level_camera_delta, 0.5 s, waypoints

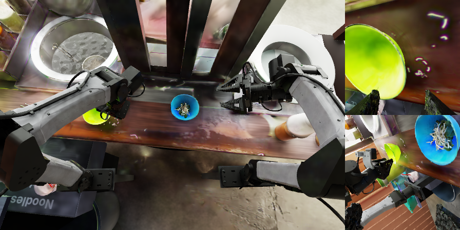R 181 532 251, -88 47 8, 39 81 -43, 72. L -220 634 236, -38 92 9, 89 39 -26, 45. Camera 730, 2 94 33, 100 -2 0

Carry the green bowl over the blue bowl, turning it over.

R498500496495500504499 L500500500500500500501
